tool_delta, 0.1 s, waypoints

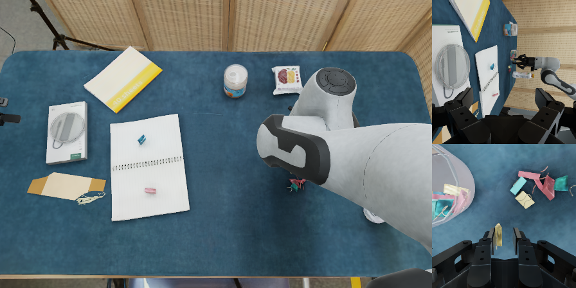R 205 770 301, -1 100 1, -60 0 -80, 24. L -525 666 357, 97 26 0, 26 -97 0, 85. Camera 824, -1 93 37, 100 1 0

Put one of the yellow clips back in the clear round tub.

R525474431500502500476 L500501500500501500499
